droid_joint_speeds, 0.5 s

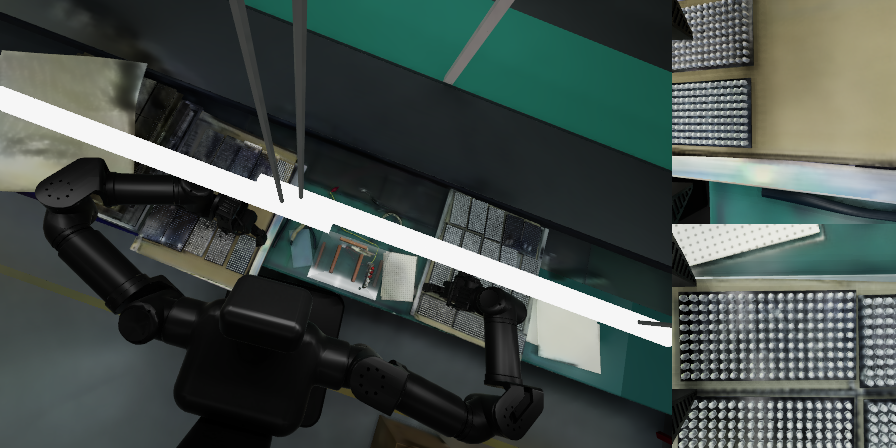R joints -96 -105 107 -105 -117 71 -29, 236 -530 52, 0 0 -100, -12 -99 0, 76. L joints 74 119 60 -129 178 30 77, 241 174 109, -27 3 -96, -12 -99 0, 100. Camera 131 -57 1177, 22 -5 -97, 24 -96 11

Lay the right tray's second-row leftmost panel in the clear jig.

[0.00, 0.01, 0.02, 0.00, 0.00, -0.02, 0.00, 0.32, 0.00, 0.00, 0.00, 0.00, 0.00, 0.00, 0.00, 0.07]
